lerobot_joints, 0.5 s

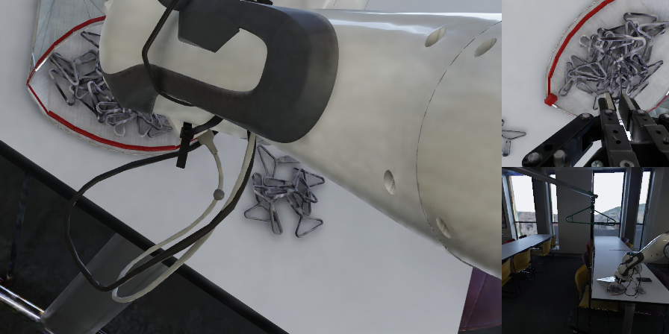R joints -4 39 -6 -102 8 158 47, 718 -132 89, 29 -7 -96, 85 48 22, 12. Camera 302 210 696, 38 -52 -76, -22 -85 47
{"j1.pos": -3.9, "j2.pos": 38.7, "j3.pos": -6.4, "j4.pos": -102.3, "j5.pos": 7.8, "j6.pos": 158.4, "j7.pos": 46.7, "grip.pos": 14}

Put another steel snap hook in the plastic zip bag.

{"j1.pos": -0.6, "j2.pos": 46.9, "j3.pos": -7.0, "j4.pos": -94.7, "j5.pos": 9.7, "j6.pos": 161.5, "j7.pos": 54.7, "grip.pos": 0}
